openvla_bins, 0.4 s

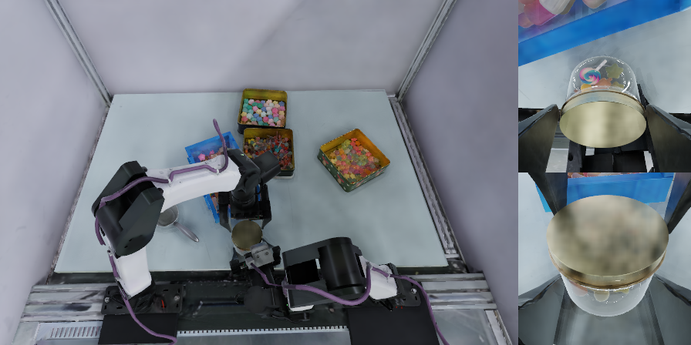R -27 209 854, -31 -76 56, 95 -27 17, 80. L -36 144 837, -1 49 87, 99 -9 6, 81. Camera 859, 1 -53 -85

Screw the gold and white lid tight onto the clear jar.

128 128 128 128 128 128 121 134 128 128 126 161 176 122
